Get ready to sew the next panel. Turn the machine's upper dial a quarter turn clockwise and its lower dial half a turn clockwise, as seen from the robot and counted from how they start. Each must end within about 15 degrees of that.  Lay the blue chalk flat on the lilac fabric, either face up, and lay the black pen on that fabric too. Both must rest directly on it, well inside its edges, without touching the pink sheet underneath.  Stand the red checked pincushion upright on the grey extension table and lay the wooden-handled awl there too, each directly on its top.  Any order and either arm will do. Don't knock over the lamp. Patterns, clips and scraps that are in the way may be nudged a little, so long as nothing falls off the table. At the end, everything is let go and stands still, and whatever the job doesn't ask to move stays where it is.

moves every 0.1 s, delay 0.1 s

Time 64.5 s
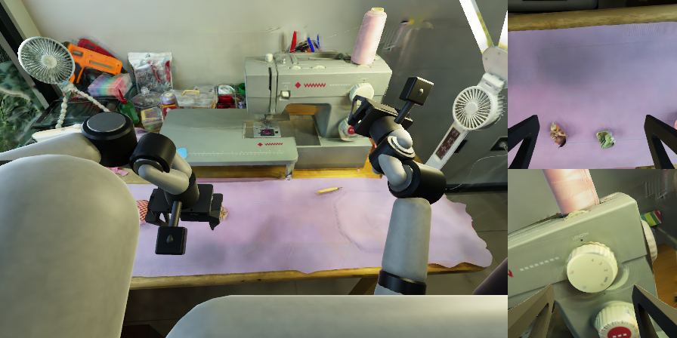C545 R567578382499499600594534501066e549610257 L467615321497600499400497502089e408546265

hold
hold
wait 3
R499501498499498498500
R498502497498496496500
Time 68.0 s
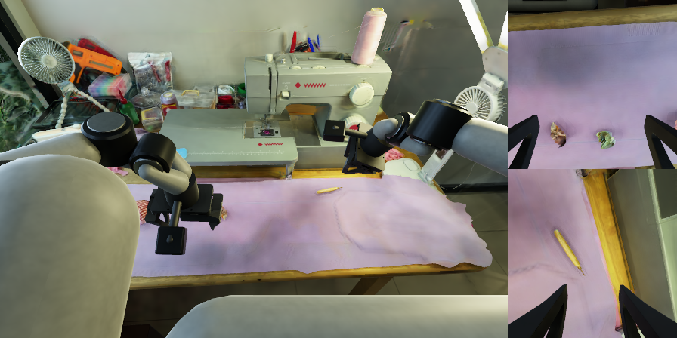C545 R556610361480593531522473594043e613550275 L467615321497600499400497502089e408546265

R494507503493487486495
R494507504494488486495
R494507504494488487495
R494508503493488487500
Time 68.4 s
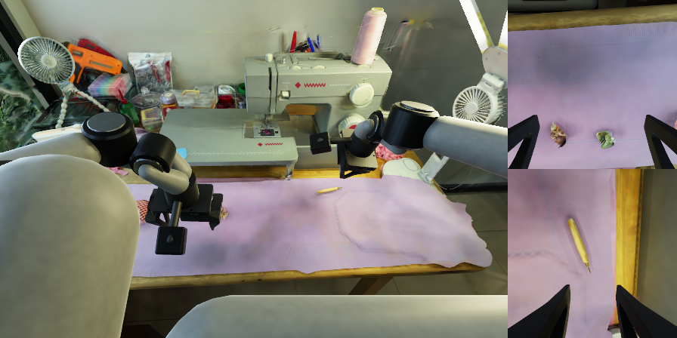C545 R555615360493598520504480598038e608547281 L467615321497600499400497502089e408546265

R495508503493488487500
R495506503495489489500
R496503503496492491500
R497503503497494493500
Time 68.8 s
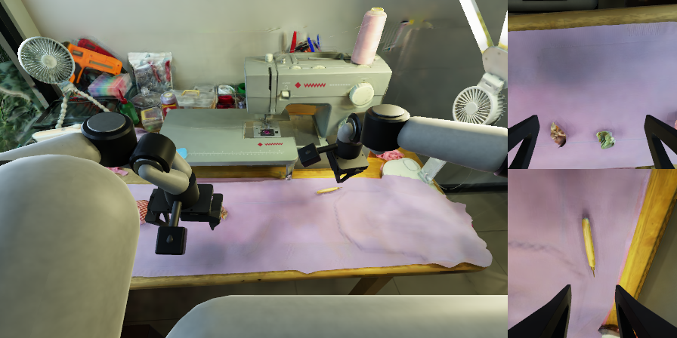C545 R554620360508599510485491599037e602545288 L467615321497600499400497502089e408546265

R497503503497494494500
R498503501497495494500
R499503501497495494500
R499501502498496496500
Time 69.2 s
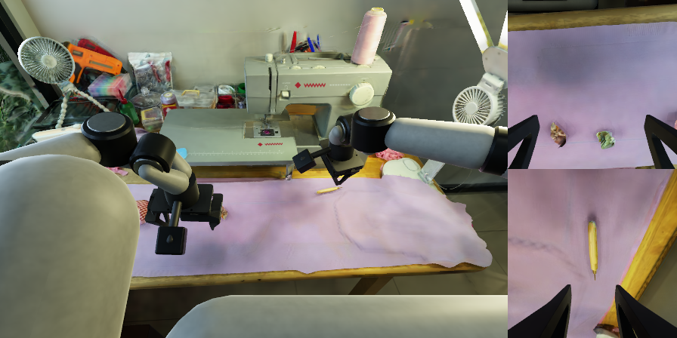C545 R553621360514599507479496598037e599545290 L467615321497600499400497502089e408546265

R499500502498497496495
R500501502498497495495
R499501502498497496500
R499499502
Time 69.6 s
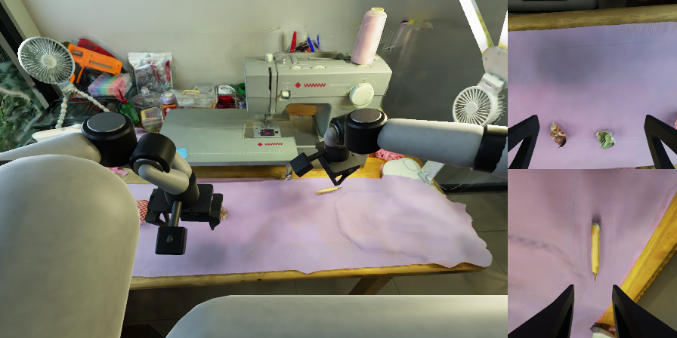C545 R552623360518598505475499597032e597544292 L467615321497600499400497502089e408546265

R501498502
R501499501
R501499501
R501499501
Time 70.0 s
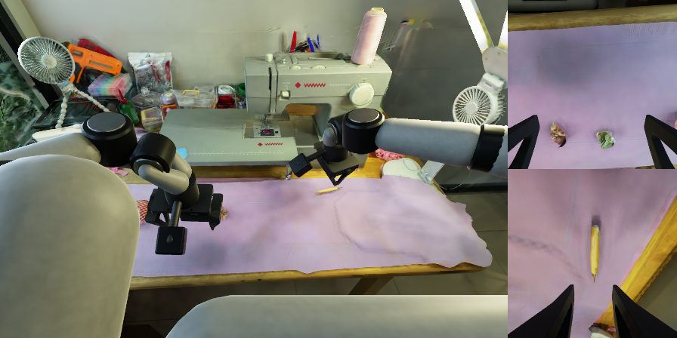C545 R552623360519598505475500597032e597544292 L467615321497600499400497502089e408546265

R501498502
hold
hold
hold
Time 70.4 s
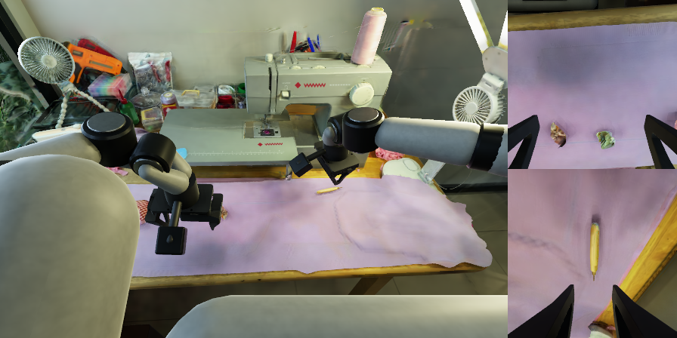C545 R552622360519598505474501597032e596545293 L467615321497600499400497502089e408546265

hold
R499506500
R498512500
R496521500500500501494
R495529498500500501494
R497527497
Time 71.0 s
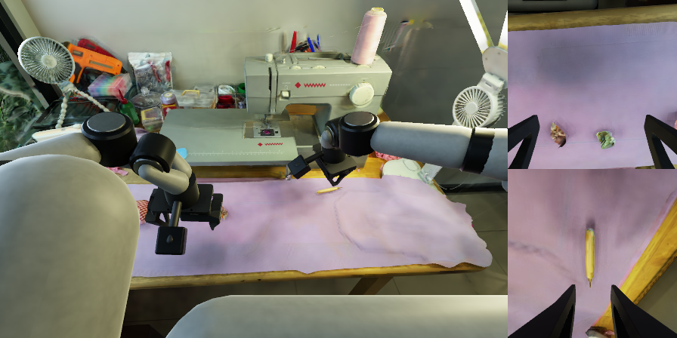C545 R552628361520598505475500597026e595547293 L467615321497600499400497502089e408546265

R497520498
R498512501
R498509501
R499506500501500501494
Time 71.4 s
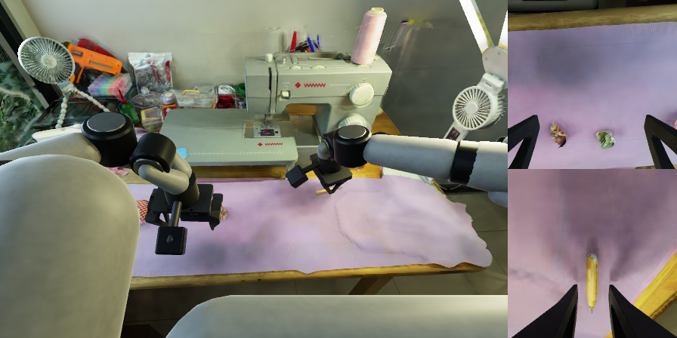C545 R552633360520598504475501597026e594551294 L467615321497600499400497502089e408546265

R499504500501500501494
R499502500501500500488
R499501500501500500489
R499501500500500501491
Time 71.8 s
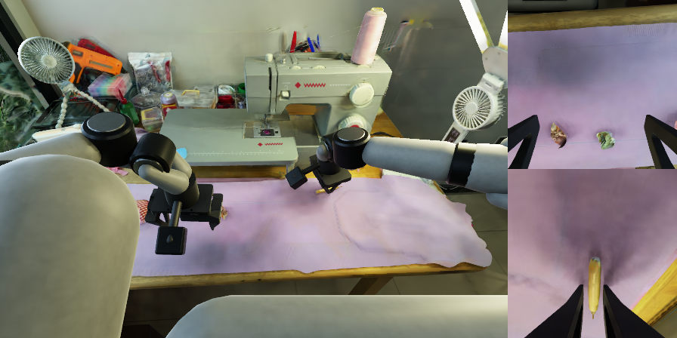C545 R552634360520598505474500597010e594551294 L467615321497600499400497502089e408546265

R499501499500500501494
R500502499500500500495
R499501499500500500495
R500501499500500500495
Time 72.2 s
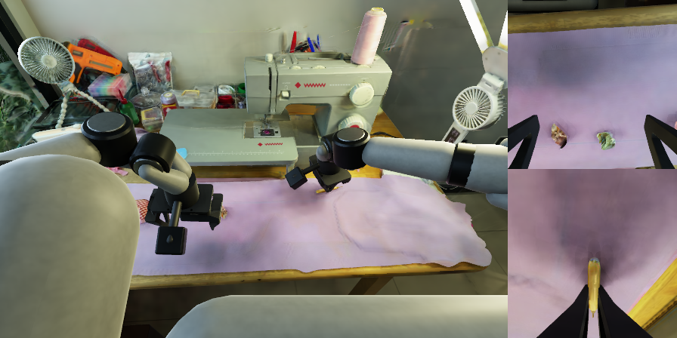C545 R551634361520598505474500597007e594551294 L467615321497600499400497502089e408546265

R500501499500500500495
R500495499500500500504
R500490499
R499481500
R501474500
R502475502
R502481502
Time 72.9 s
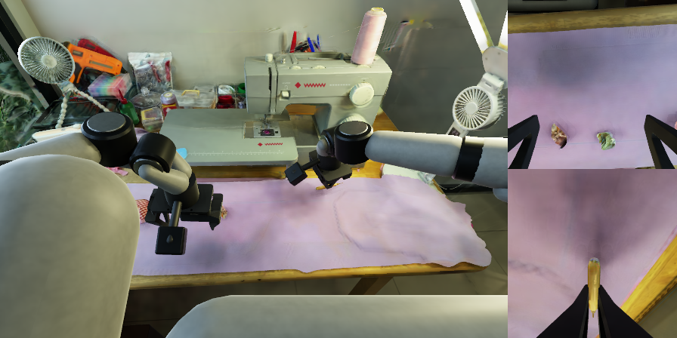C545 R550627360519598506473499596007e595548294 L467615321497600499400497502089e408546265

R502489500
R502493500e500491501
R502495500e500492501
R502496503
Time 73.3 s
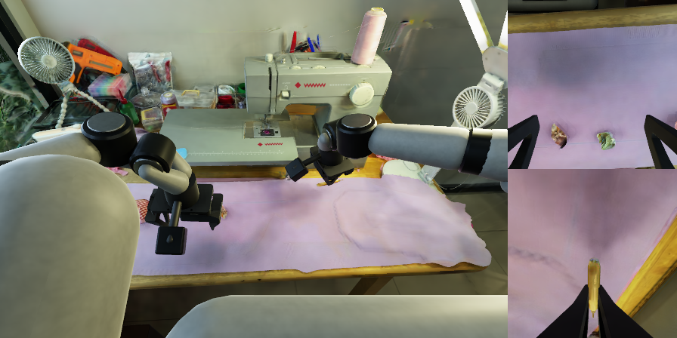C545 R550625359519598505473501596007e595546294 L467615321497600499400497502089e408546265

R502497503
R502497503
R502498502
R501498502
hold
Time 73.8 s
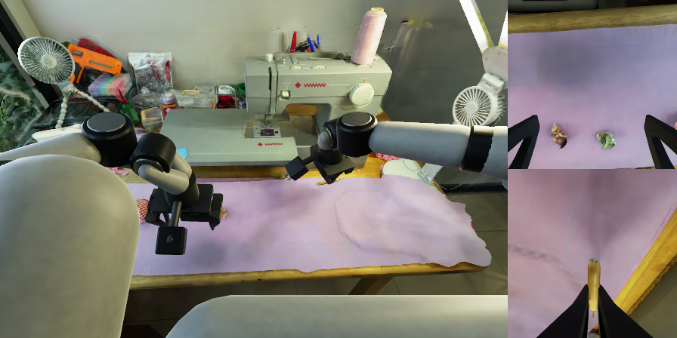C545 R550625360519598505473500596007e595545294 L467615321497600499400497502089e408546265

hold
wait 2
R493496501e497499503
R475486503e486497510
R449473504e472492520
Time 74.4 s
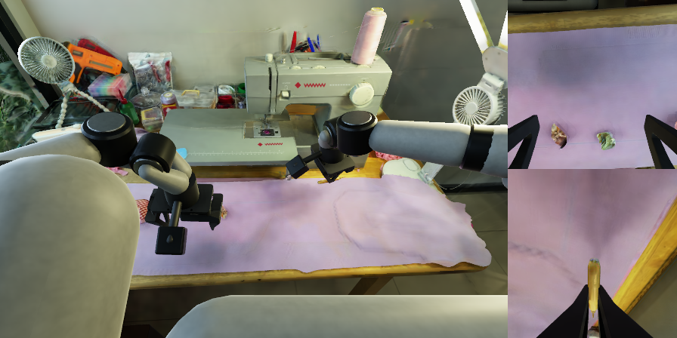C545 R549623361520598505476500597007e592543296 L467615321497600499400497502089e408546265

R424460501500498502500e458487526
R411452494e449482527
R411452485e445479523
R419458477498497500500e446479518
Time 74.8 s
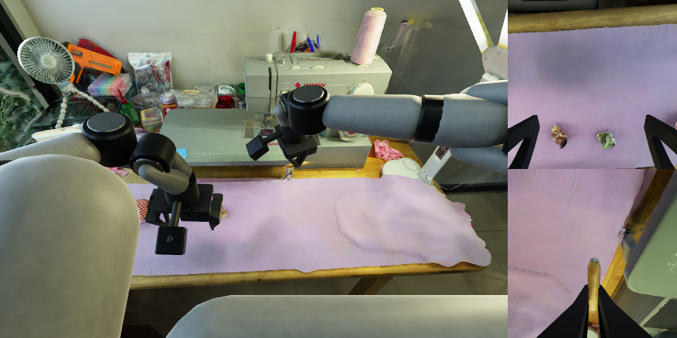C545 R519606360519598506476499597007e577538304 L467615321497600499400497502089e408546265

R435467475498497500500e455482511
R460480482e471488505
R483493490e487496502
R499500496
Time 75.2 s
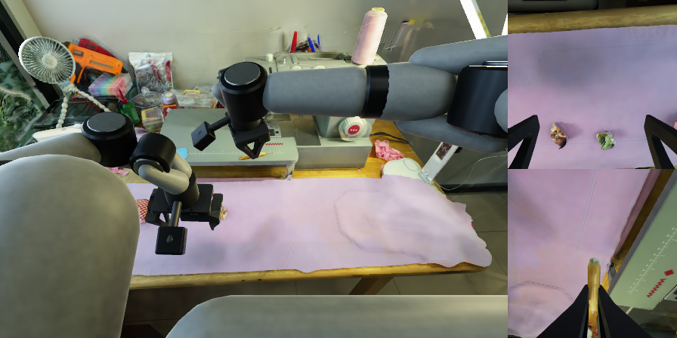C545 R500596354518598507472499596007e563533308 L467615321497600499400497502089e408546265

R502503497
R501503497
R501503497
R501503497
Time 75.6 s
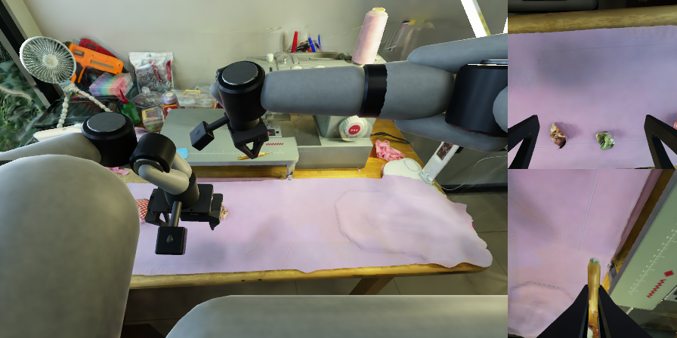C545 R500596354518598506473499596007e563533308 L467615321497600499400497502089e408546265

R501502498
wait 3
B503504498
B506508496
B508512495
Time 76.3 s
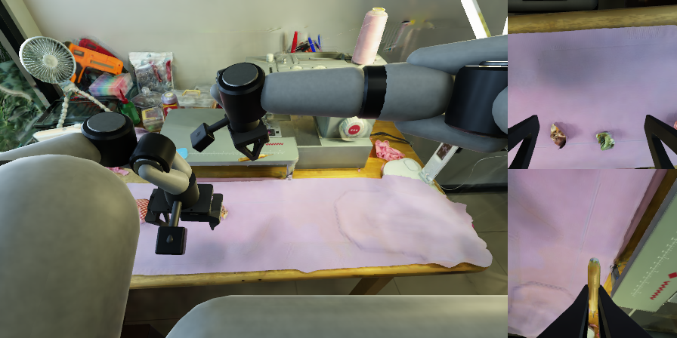C545 R500597354518598505473500596007e563533309 L467615321497600499400497502089e407546266

B510514494
B511515494
B511515494
B512515494
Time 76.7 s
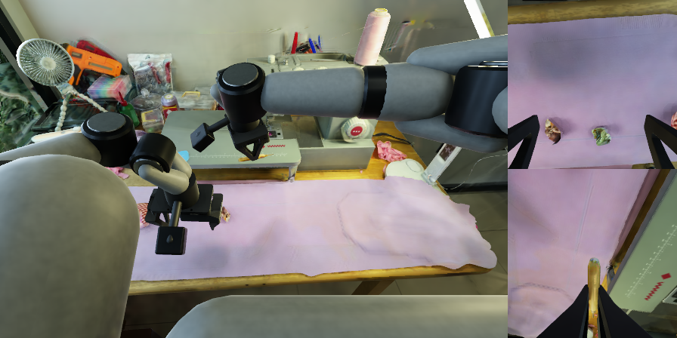C546 R496598350518598505472500596007e559534306 L463617317497600499400497500089e405547261

B512516494
B512516493
B511516493
B511516493
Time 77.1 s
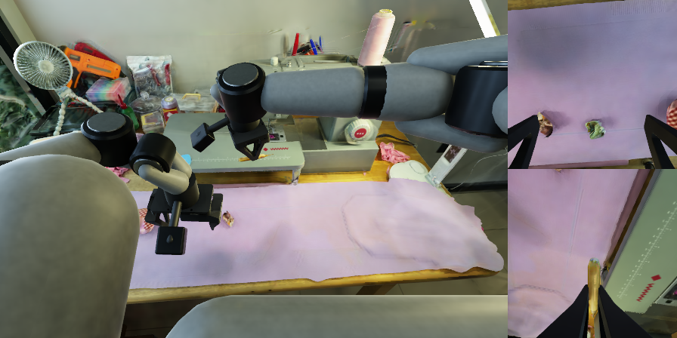C546 R502596351518598505472500596007e565532307 L469615319497600499400497501089e411545262

B511515493
B511515494
B512515494
B512515494
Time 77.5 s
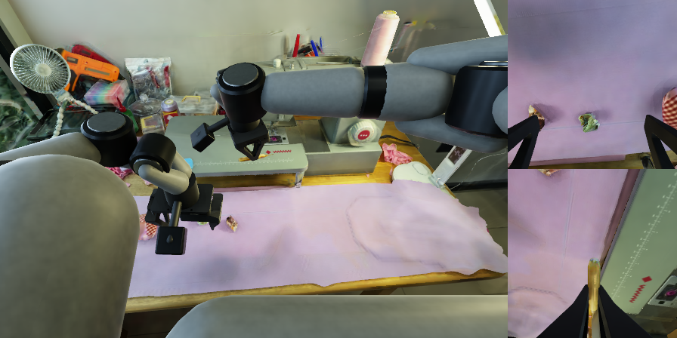C546 R501597353518598505473500596007e564533308 L468616321497600499400497502089e409546265

B512516494
B511516494
B511516493
B511516493
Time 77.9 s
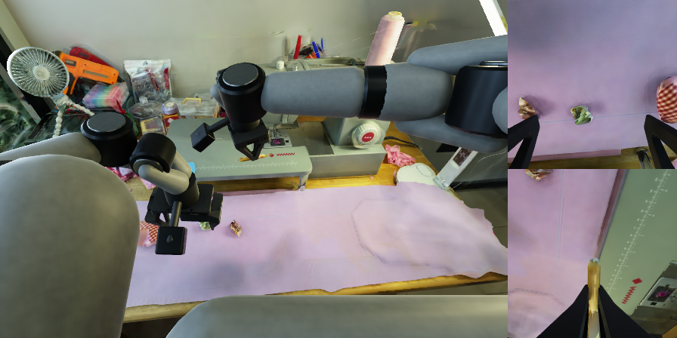C546 R497595350518598505472500596007e560531305 L464614317497600499400497501089e405544261

B512515493
B512515494
B512515494
B511515494
